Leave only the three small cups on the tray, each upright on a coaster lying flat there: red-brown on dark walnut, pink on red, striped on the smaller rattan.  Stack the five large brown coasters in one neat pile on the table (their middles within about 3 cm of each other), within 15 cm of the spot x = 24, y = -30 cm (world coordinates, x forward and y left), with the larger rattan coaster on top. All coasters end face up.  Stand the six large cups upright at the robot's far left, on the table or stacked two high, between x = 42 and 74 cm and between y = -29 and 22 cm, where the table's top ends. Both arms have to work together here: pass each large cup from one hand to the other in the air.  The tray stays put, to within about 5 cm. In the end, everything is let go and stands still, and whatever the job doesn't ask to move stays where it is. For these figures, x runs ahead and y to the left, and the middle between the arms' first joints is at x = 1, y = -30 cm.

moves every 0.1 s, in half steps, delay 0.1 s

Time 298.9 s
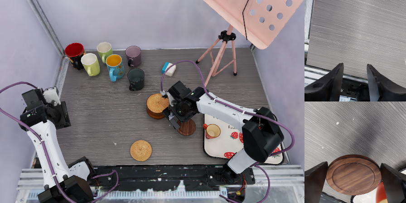C560 R530718355481596523577500563082 L403695339487586549596499529038

R645446545500552500500
R643462543503552500500
R639482540504550501500
R637490539506548502500
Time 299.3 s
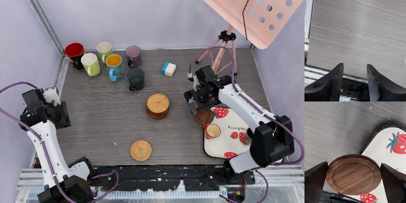C560 R552709365488595530593500537082 L403695339487586549596499529038

R628508535509546501500
R620524532510542503500
R601548520509536501500
R590564508507530500500
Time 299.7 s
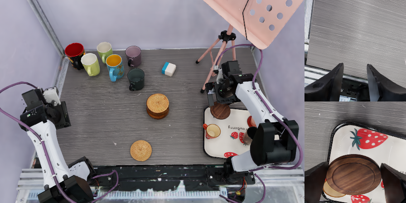C560 R573710371496593536599499512082 L403695339487586549596499529038

R574572499506526499500
R564576497504522501500
R559578493502520501500
R557580489499520502500
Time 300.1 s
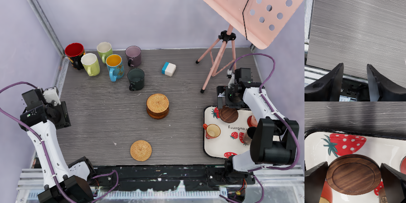C560 R585719370502592538600499497082 L403695339487586549596499529038

R542576483494516501500
R523568477492510501500
R506554475490504500500
R499548470489502502500
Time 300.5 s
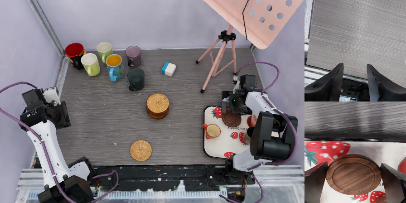C560 R590728369504593536599499489082 L403695339487586549596499529038

R501538471489502502500
R501530474489502502500
R502522480492502501500
R502520480492502501500
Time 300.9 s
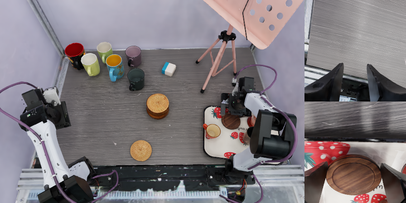C560 R590731368504594534599499489082 L403695339487586549596499529038

R501520481494502501500
R501520481494502501500
R501518481494502501500
R502512487
R500506493
